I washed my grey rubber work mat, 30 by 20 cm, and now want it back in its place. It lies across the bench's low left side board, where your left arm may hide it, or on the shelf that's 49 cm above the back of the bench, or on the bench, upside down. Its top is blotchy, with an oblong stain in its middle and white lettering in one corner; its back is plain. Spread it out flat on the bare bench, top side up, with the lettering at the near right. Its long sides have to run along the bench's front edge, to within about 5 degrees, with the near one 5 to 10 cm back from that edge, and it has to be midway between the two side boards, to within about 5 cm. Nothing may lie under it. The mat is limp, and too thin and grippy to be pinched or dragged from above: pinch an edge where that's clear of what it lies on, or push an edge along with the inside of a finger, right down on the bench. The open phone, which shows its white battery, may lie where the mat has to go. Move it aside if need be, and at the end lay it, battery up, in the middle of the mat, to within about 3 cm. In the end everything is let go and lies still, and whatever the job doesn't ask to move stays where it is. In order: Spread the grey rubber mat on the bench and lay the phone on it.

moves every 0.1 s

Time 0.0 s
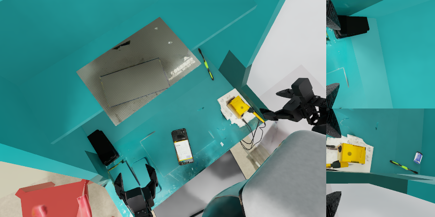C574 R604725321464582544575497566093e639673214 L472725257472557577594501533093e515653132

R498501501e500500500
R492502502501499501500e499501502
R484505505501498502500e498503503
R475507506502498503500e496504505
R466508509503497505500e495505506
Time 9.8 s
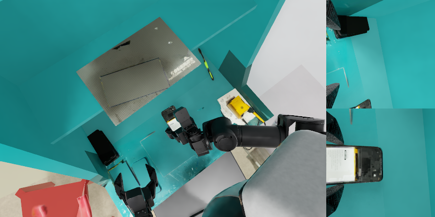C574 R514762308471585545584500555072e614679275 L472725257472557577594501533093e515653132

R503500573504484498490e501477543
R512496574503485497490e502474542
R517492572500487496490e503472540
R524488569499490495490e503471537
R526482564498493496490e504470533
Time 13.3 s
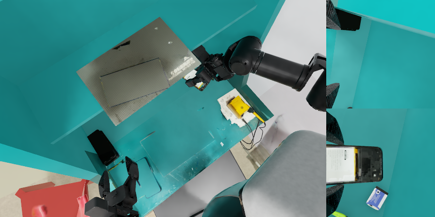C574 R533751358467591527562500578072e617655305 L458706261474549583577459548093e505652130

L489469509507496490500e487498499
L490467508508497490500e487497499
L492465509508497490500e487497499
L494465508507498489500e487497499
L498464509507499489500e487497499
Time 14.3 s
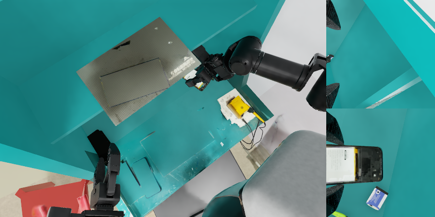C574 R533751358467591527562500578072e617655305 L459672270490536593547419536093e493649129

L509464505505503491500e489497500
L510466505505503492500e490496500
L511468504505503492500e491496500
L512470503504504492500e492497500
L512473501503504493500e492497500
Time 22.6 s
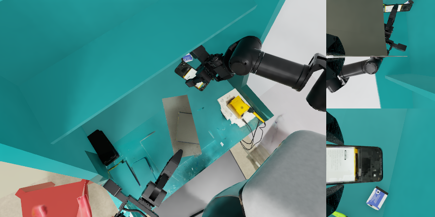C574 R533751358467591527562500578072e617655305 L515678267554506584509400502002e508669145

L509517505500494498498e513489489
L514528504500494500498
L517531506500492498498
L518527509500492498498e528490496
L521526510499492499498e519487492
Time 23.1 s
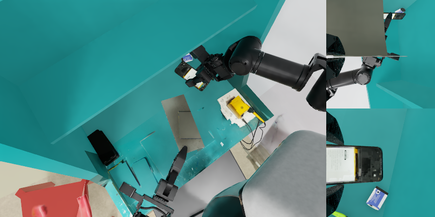C574 R533751358467591527562500578072e617655305 L520692271542506590510401503002e520665143

L524523507499494499498
L526519511500494498498
L527517515500493498498e514494500
L526513514500494498498e504495497
L531513511500496498498
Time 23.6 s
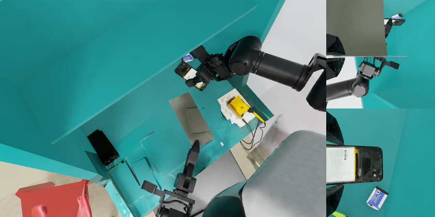C574 R533751358467591527562500578072e617655305 L532702278531506595509400504002e528662143

L532514514500495499498
L529511514500495498498e504501503
L530511514500496498498e499504504
L532514515500496500498
L531512514500496499498
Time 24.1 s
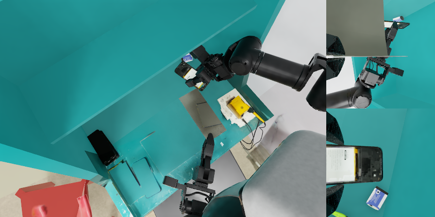C574 R533751358467591527562500578072e617655305 L545709285522506597508400505002e531664146

L527515513500495499498e498511511
L525521513499495501498e494515514
L515523503497497503498
L500521494496498504498
L481519485495499507498e475502490
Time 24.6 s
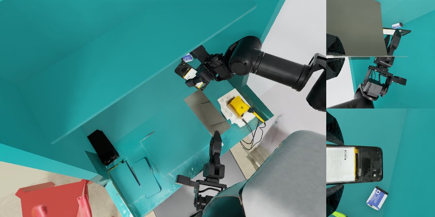C574 R533751358467591527562500578072e617655305 L550718287515510598512401509002e530667149

L473518479494500508498e463501484
L476513481495501508498
L479511483496500507498
L474516480495500507498e471496488
L474518481494500507498e467497490
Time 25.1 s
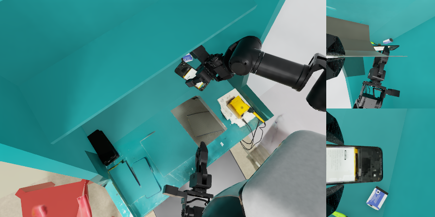C574 R533751358467591527562500578072e617655305 L538726278512521597524405518002e516666143

L477517483495501507498
L478517483496500506498
L476519482496499505498
L477522482496500504498
L476524482497500504498e483498497
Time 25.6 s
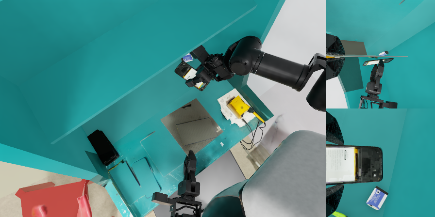C574 R533751358467591527562500578072e617655305 L527734270511528595532408523002e508665140

L478523483497500504498
L479524484498500503498
L478525485
L478525485498500502498
L479526487
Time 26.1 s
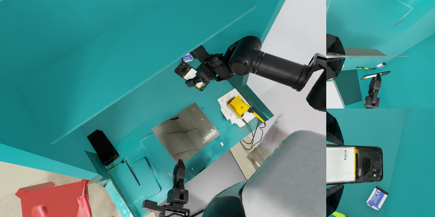C574 R533751358467591527562500578072e617655305 L518746263510530595535410525002e503665141

L481527488
L482526488
L488516493
L491514495
L492514496
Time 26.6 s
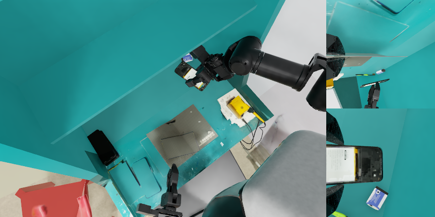C574 R533751358467591527562500578072e617655305 L512755258510531595535410525002e501668143

L491514495
L493511496
L494509497
L495507498
L495507498
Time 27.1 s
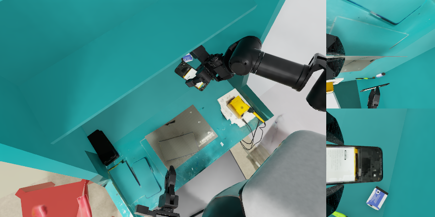C574 R533751358467591527562500578072e617655305 L510760257510531595535410526002e501669145

L494508498
L494508498
L495506498
L497503499
L497501500
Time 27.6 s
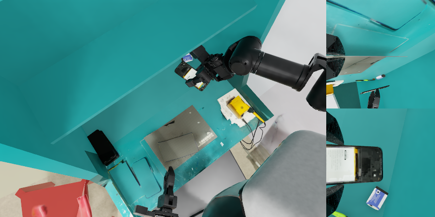C574 R533751358467591527562500578072e617655305 L509762256510531595535410526002e501670147

L497500500
L497500500
L497500500
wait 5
L500501499500500500514
L500501499500500500505
L501500500
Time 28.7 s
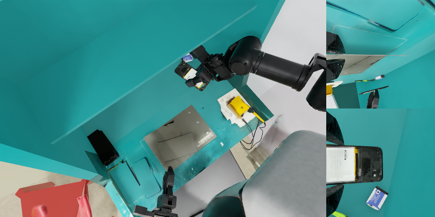C574 R533751358467591527562500578072e617655305 L508763256510531595536410526008e501670147

hold
hold
hold
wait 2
L500500499500500500506
L500500499500500500506
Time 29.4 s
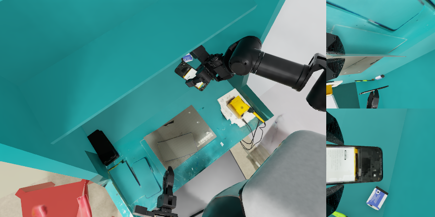C574 R533751358467591527562500578072e617655305 L508762256510531595536410526006e501670146

L498501495499500501511
L496501491498500503509
L493500485496500505509
L490498481495500506506
L489490482494500508517
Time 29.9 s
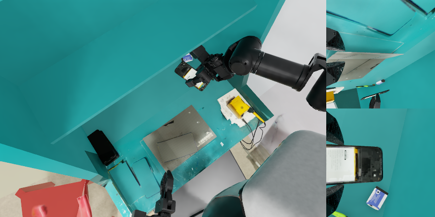C574 R533751358467591527562500578072e617655305 L505762251507537592542415531020e500666142

L488482485494500509515
L490467492494500509539
L490459496493500509532
L492457500495501508540
L493461501495501507531
